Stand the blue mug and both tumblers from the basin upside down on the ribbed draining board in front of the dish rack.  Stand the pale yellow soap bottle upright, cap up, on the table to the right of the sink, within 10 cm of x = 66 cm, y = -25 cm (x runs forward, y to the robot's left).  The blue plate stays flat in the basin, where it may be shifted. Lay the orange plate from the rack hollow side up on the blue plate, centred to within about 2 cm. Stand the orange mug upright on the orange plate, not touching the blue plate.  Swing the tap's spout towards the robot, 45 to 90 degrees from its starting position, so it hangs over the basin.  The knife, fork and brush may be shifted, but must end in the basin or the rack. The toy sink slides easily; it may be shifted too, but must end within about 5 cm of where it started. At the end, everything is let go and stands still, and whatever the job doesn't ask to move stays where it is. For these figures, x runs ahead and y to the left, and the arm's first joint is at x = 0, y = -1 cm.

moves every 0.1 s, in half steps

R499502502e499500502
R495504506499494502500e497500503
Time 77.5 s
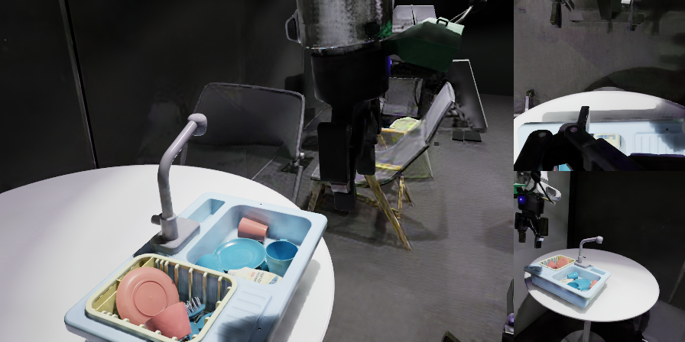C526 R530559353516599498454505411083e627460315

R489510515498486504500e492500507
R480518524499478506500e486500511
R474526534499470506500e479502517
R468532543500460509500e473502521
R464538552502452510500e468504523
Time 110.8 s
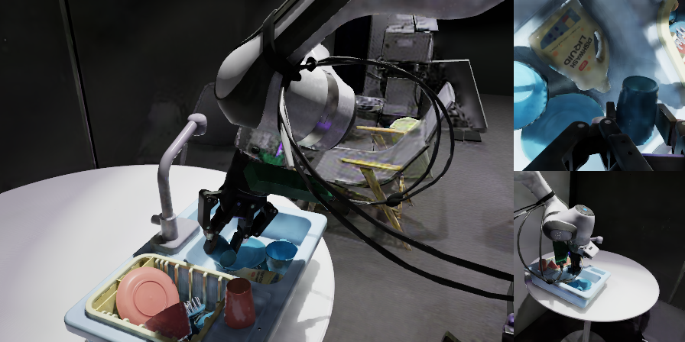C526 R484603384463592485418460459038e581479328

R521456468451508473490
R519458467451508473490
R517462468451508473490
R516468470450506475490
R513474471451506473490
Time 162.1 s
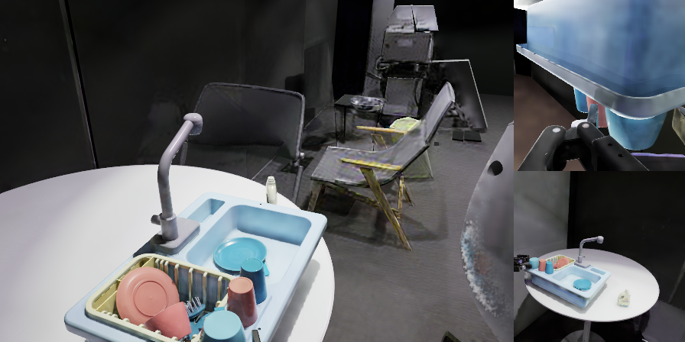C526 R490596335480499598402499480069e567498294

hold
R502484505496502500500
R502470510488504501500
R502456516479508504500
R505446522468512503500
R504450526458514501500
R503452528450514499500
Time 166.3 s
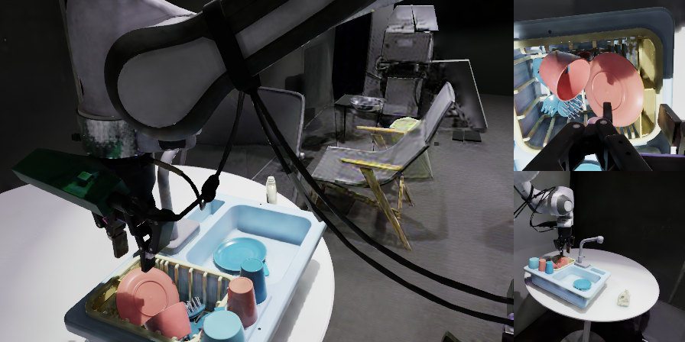C526 R457591363496600503414495551045e573490341

hold
hold
hold
hold
hold
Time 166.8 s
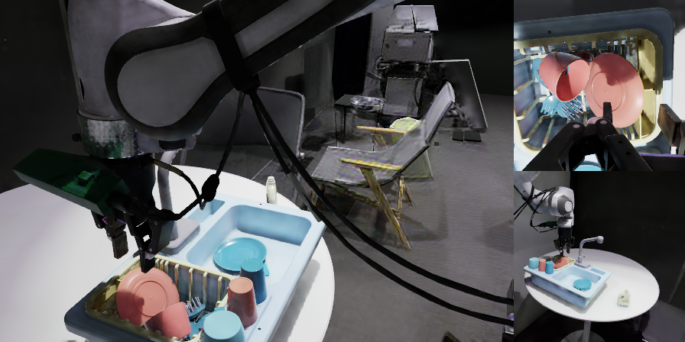C526 R457592363496600502414495551045e573490341

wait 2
R500512500
R498524499
R498528499502504501500
R500532500
R502530501
R504526500
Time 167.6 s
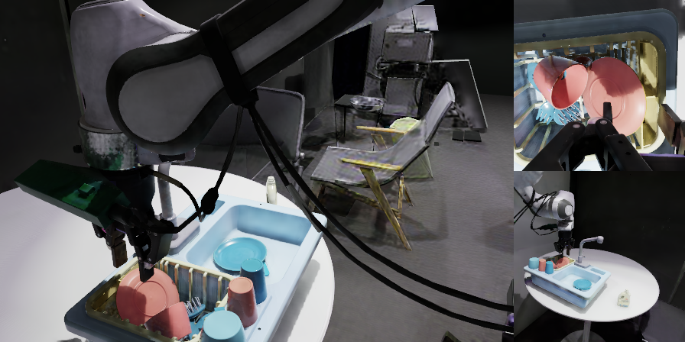C526 R456596363495600501414495551045e572492342

R506520501
R508520501
R507520503
R507518503
R507514503
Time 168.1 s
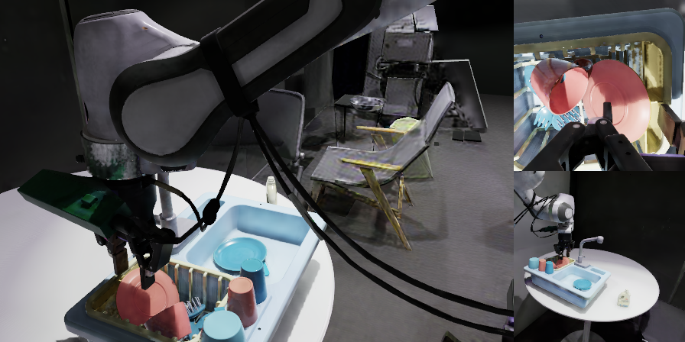C526 R456598363495600500414496551045e571493342

R507510503
R507506503505504498500
R507504503505504498500
R505504502505504498500
R505504502
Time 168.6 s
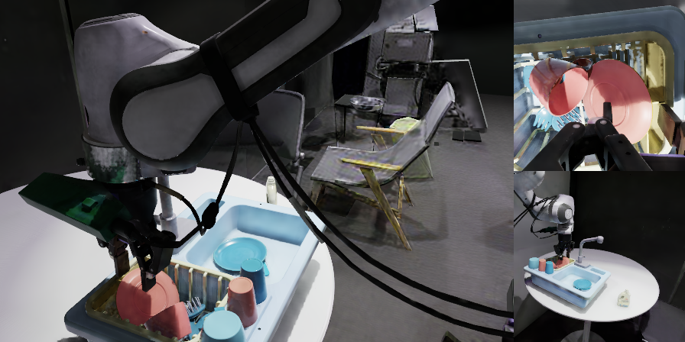C526 R456600363496600501414496552045e571493342

R505502502
R505500502
R503498503
R503496503
R504496502
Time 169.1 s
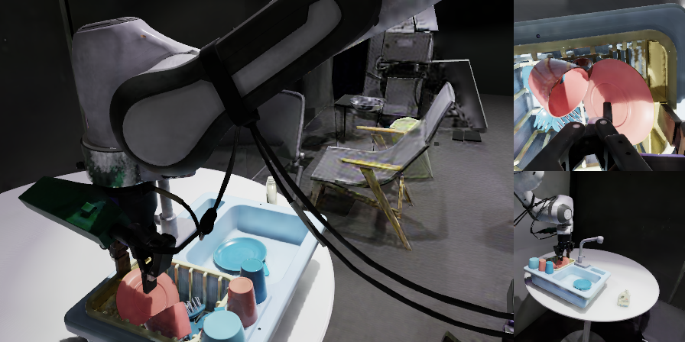C526 R457600363496600503415495552045e571493342

R502496501
R503496499
R503496499
hold
hold
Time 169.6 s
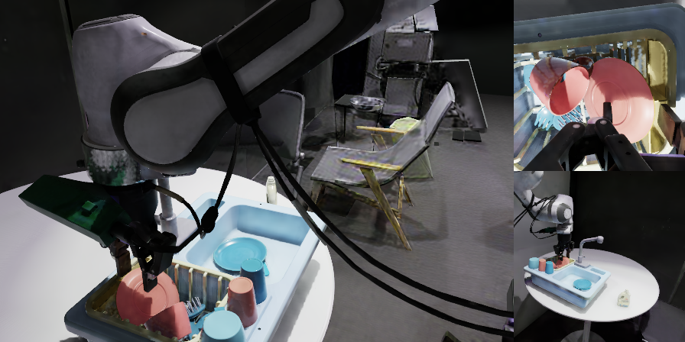C526 R457600363496600503415495552045e571492341

hold
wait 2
R509496495498500499493
R518492489497500497493
R525488483496500494487
R531484479493500490492
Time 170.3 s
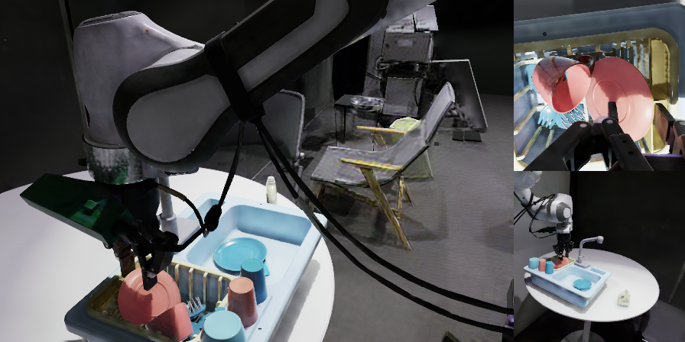C526 R458599362496600503415495552032e572491341

R540482474489500486486
R544482470486502483492
R543478467483500479486
R539474467483500479492
R531476470482498481488
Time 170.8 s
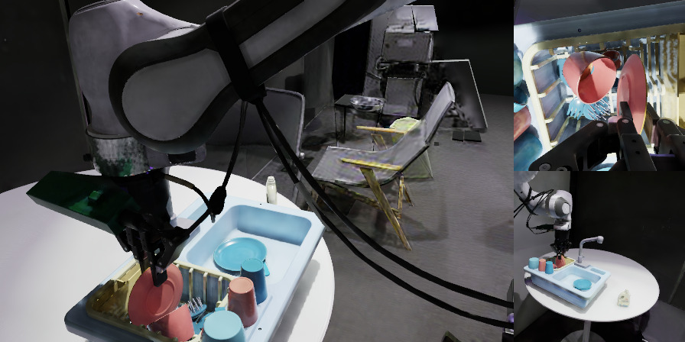C526 R465596359506600500416505553012e573489340

R522482475482498486494
R514488478483498488500
R506492483486496492492
R500494485487496494493
R497496488488496497494
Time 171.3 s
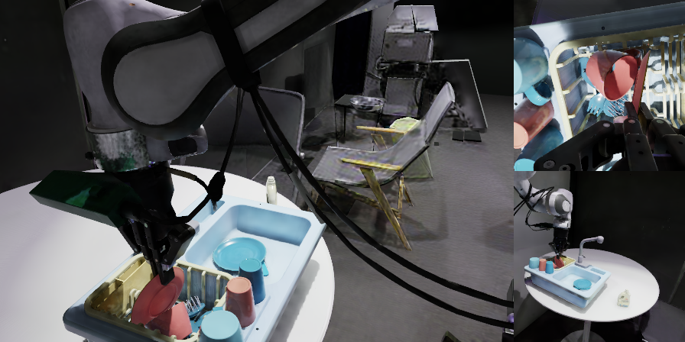C526 R469594358512599497416511554003e573489340

R492496490489496500500
R491496491489496500500
R493498492490496498500
R496500494492498499500
R495504496
